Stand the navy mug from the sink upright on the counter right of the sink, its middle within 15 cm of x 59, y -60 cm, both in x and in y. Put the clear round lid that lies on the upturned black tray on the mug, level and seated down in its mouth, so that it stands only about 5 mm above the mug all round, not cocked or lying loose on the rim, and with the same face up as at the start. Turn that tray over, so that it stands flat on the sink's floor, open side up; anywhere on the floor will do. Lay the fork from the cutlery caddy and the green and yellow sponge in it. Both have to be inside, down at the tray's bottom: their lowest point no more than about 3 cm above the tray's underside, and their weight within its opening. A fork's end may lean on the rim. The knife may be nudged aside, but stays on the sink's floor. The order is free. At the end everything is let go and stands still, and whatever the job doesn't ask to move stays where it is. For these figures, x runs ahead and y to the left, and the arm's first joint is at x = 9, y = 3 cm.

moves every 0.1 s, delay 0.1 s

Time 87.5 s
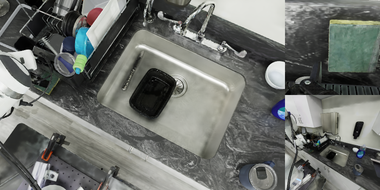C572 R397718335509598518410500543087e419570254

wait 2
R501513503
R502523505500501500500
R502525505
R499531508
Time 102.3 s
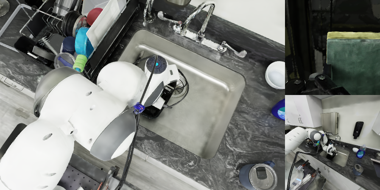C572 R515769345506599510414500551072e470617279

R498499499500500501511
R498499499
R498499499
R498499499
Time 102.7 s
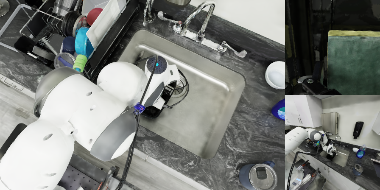C572 R515769344506599510414500551083e470617278

R499499499
R499498500
hold
hold
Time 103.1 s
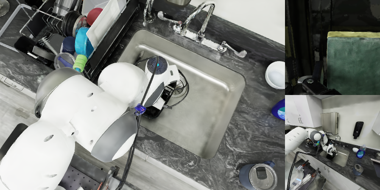C572 R514769344506599510414500551083e470617278

hold
hold
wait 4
R499483498
R498465497
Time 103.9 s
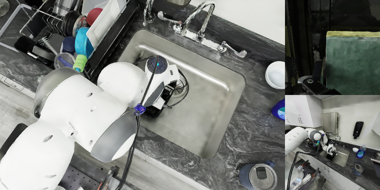C572 R514768344505599510414500551083e469615277

R497442495
R495426493
R492416490
R490413488
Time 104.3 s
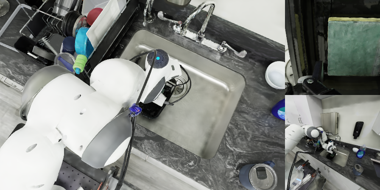C572 R515752345506599510414500551083e466604273

R486414486499502500500
R483417486
R475420486498505498493
R468423487497508497493
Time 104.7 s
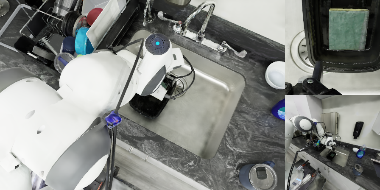C572 R512727342506599509414501551082e457587264

R459428488496513496487
R452431488495515494492
R449435488493517493484
R448437487493519491490
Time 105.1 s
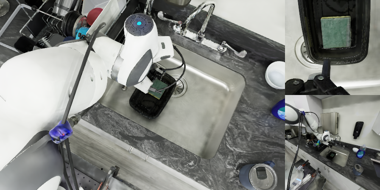C572 R499707340510599503421506561066e443575254

R449438487493520491483
R451438488493520490491
R452439489494520490483
R453439491494520489491
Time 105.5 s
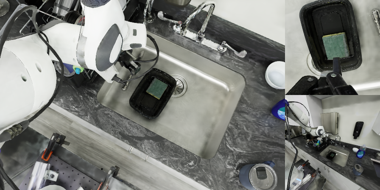C572 R482689335516598492433517573047e430567244

R451442494495519489484
R449444498496519489492
R454453504498517489487
R459462510499516489494
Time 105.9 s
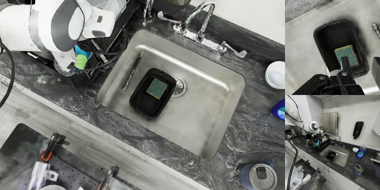C572 R464674331521596483448526581029e422564235

R464470513500514490495
R477479514500511492500
R476484518501510492500
R474486521502511492500
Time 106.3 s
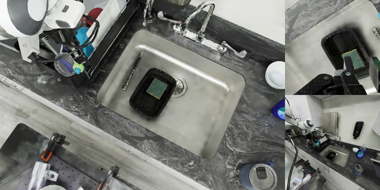C572 R452667331525594479459530586024e418563232

R467487524503511491500
R473489523503509492500
R471493526504509492500
R470496529504509492500
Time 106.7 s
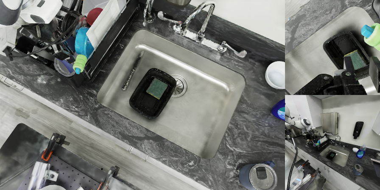C572 R441664333529593479467530589024e416564233

R466498532505510491500
R472500531504508492500
R470501532504508492500
R469502534504508493500
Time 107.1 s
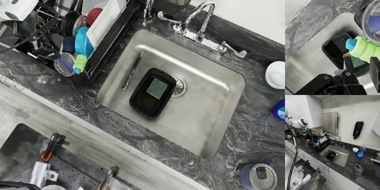C572 R431664336533592480475529592024e415564235

R464503536505509492500
R470503533504508493500
R468503534505508493500
R466503535505508493500
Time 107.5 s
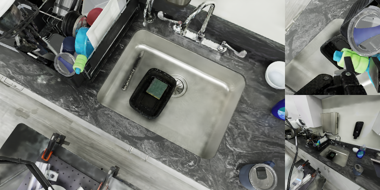C572 R420664340537591481483527595024e415565240

R461503538506509493500
R468503534505508494500
R466504535505508494500
R465505536505508493500
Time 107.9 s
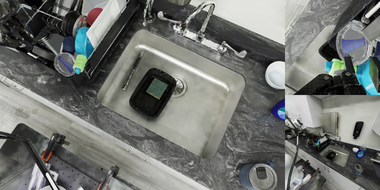C572 R410664344541589482489524596024e414567246

R460505538506509493500
R466505535505508494500
R465512535505507494500
R465517536506507493500
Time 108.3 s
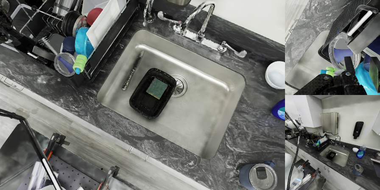C572 R399665348545587483496521598024e412570254

R462522538507508492500
R469520533506506494500
R478527530506504495500
R487530527506502496500
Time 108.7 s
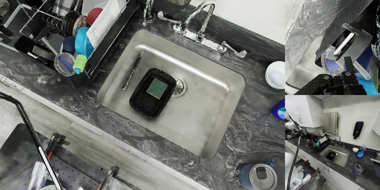C572 R390670352550585485501517599024e409574261

R493531525506502497500
R493530525507501498500
R492528524507500498500
R493521522506500499500
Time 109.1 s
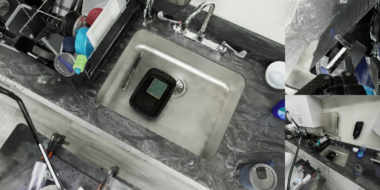C572 R390677354553584486501515599024e408577265

R493519520506500499500
R494518519506500499500
R495518519506500499500
R496519518506500500500
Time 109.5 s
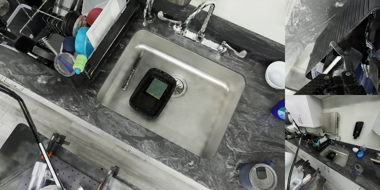C572 R389680355554583487501514599024e408578267

R496520518506500500500
R497520517506500499500
R497517517506500499500
R496514516506500500500
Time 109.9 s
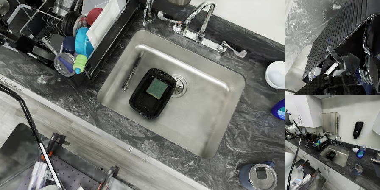C572 R389683356554583489500513599024e408579268

R496511516505500500500
R496509516505500500500
R497509516505500500500
R497509516505500500500
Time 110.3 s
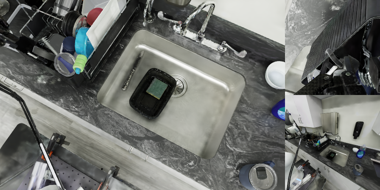C572 R389683356555583490500512599024e408579268

R497508513504501500500
R497506509
R498503507
R498500505
